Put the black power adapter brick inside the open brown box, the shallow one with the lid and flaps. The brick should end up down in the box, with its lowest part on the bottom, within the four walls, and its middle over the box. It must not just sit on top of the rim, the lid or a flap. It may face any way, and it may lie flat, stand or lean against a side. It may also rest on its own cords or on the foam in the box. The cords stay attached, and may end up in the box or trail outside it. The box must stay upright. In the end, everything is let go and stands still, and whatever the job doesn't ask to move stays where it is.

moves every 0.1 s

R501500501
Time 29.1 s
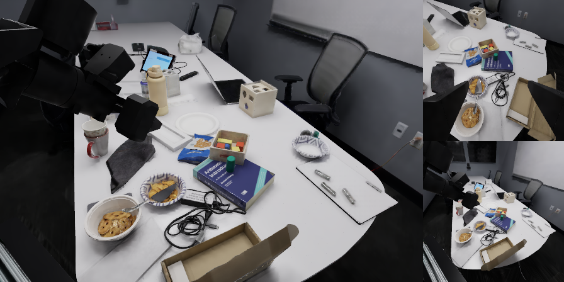C535 R467552351546565560580500439087

R502502503498498499500
R504504506495496497500
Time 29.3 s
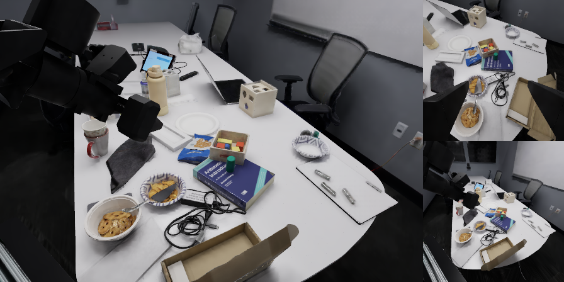C535 R467553352546566560580498441087

R506507508493494496500
R508508512491492495500
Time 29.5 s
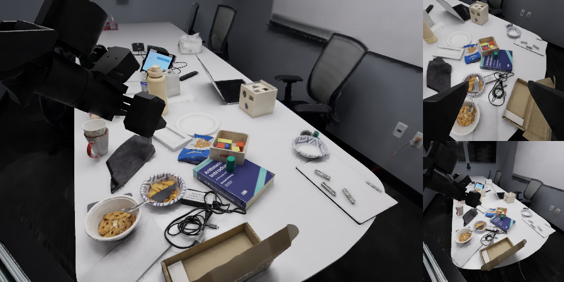C535 R468554354545568558583493445087

R511511515489490495500
R513514517487488494500
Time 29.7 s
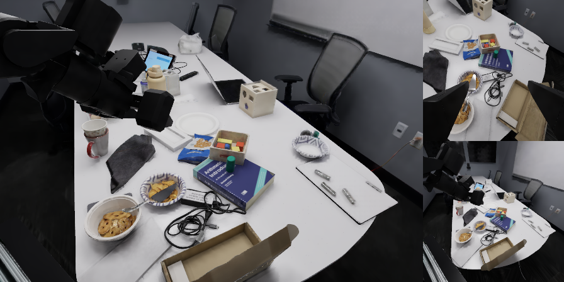C535 R471556357543571556587485452087

R514518519486486493500
R514520520485484492500
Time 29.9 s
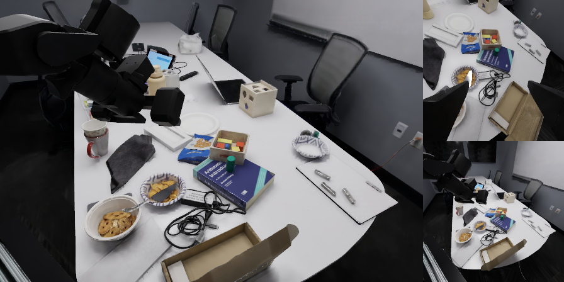C535 R474560360541574553590477463087

R515524522484483493500
R515527523483481493500
